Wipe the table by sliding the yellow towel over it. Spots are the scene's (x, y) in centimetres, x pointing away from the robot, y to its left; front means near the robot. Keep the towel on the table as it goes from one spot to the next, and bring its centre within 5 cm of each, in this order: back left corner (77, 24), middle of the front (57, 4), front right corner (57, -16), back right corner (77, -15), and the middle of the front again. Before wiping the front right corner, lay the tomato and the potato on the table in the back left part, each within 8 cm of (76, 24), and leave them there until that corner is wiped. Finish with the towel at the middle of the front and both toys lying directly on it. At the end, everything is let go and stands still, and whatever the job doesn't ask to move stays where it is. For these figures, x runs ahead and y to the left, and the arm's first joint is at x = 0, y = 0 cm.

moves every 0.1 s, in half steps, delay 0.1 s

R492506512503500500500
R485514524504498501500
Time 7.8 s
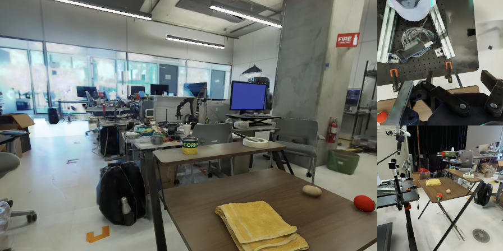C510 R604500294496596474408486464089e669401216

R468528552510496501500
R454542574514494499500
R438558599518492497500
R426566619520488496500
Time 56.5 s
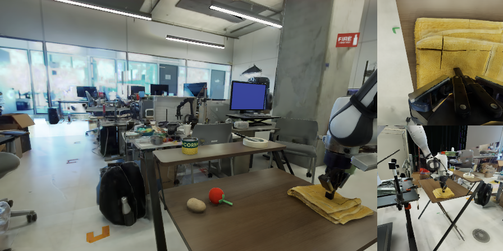C510 R625585406499600506409502458000e639439320

R424518609504498501500
R426518610506500502500
R429518610
R433518608506502502500
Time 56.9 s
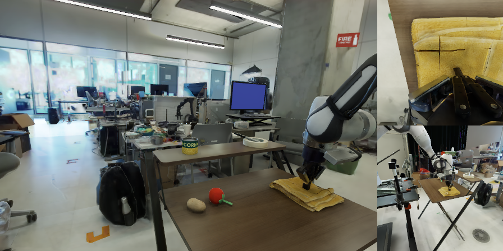C510 R613584421498599511410503457000e635449323

R443518596
R451518584503502503500
R466516563
R479514548
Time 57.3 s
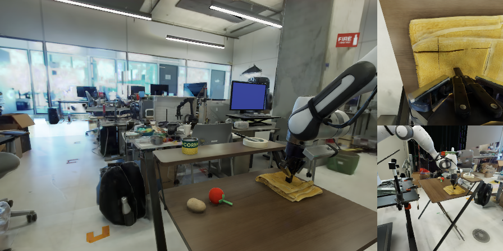C510 R604585433497599514410503457000e632459325

R491514529
R498514517
R501514508
R503514503
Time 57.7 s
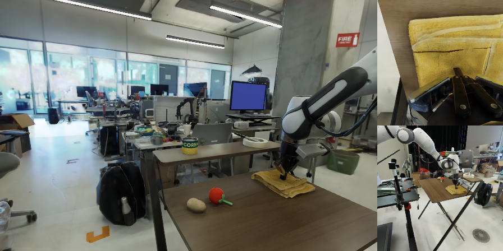C510 R603585437497599515410504457000e631464326

R506514500
R504514498
R505512497
R505512497
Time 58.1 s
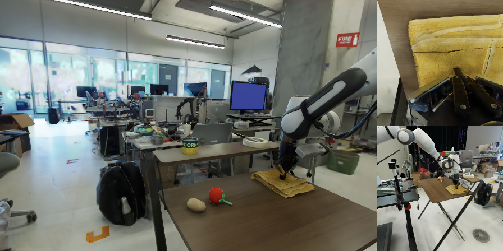C510 R603585437497599514409503458000e631465326

R505512497
R505512497
R505512497
R505510497
R505510497
R502498483
R496484470
R489484443496500499500
R480484416494500500500
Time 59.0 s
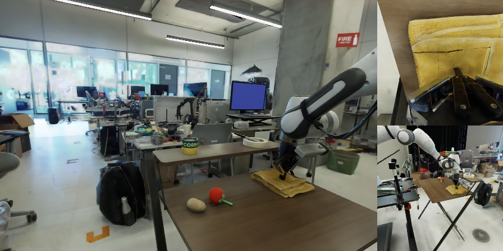C510 R602585437497599514409503458000e631464326

R472486386493500499500
R471486366491500498500
R472486352490500496500
R476484344490500496500
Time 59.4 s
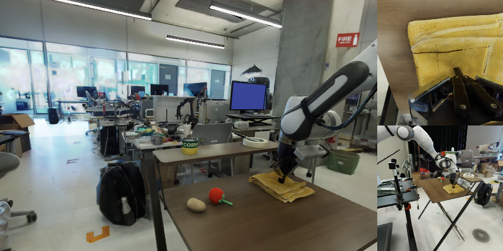C510 R596585425497599511409502458000e628456324

R482484344490500496500
R486484342488500495500
R489484345490500496500
R489484345491500495500
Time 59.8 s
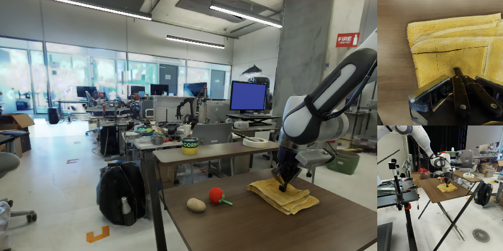C510 R590585408498600507409501458000e624446319

R488484346491500495500
R488484346491500495500
R490486356493500496500
R492486366493500496500
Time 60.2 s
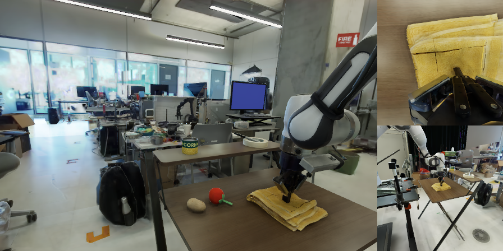C510 R584585391499600503409500458000e621438314

R499486385
R503486402
R509488423
R511488438
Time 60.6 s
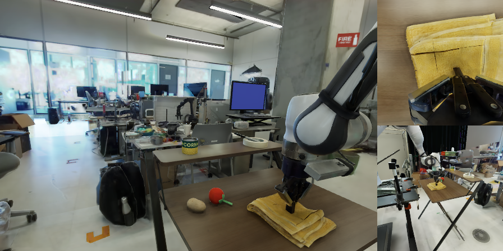C510 R581585379500600500409500458000e619434311

R514488454
R516488463
R516488469
R515488471
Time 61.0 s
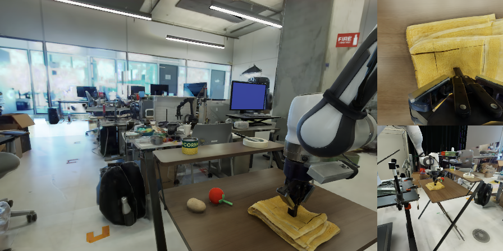C510 R581585377500600500409500458000e618432310

R515488471
R515488473
R511490478
R507494485
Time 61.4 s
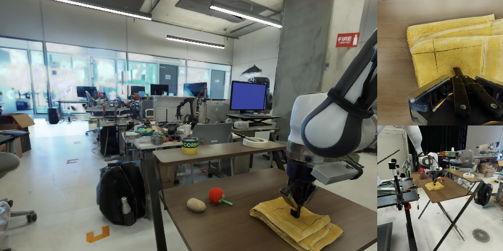C510 R583584374500600500409500458000e619431309

R502496494
hold
R498498506
R496500507
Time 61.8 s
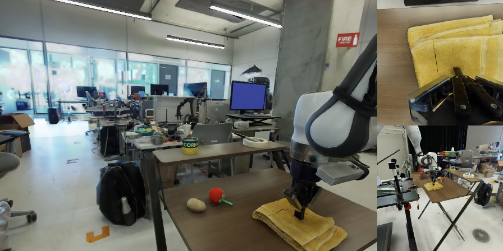C510 R583583372500600500409500458000e619429308

R496500507
R496500507
R496500507
R498500506
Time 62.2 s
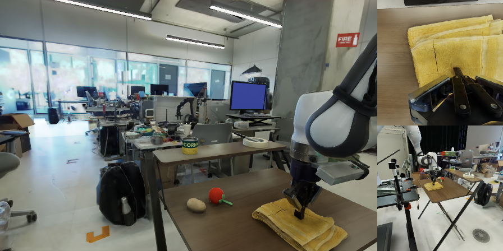C510 R583583373500600500409500458000e619429308

R498500506
R498500506
R498502506
R497502503
hold
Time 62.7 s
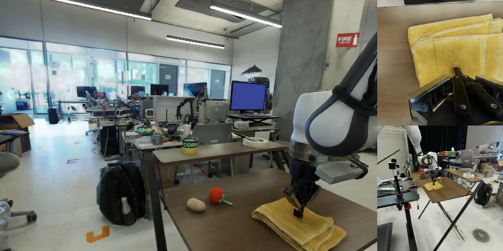C510 R583583373500600501409500458000e619429308

R500504500
R500504500
R500504500
R500482500
R500462500
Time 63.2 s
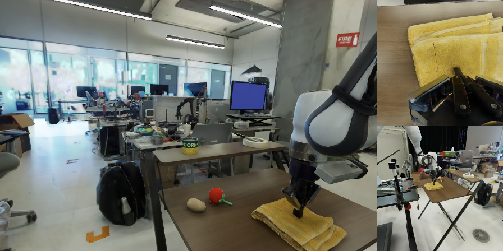C510 R583583374500600501409500458000e619429308

R493434502
R489410501
R466412505497496500514
R444424510500492500511
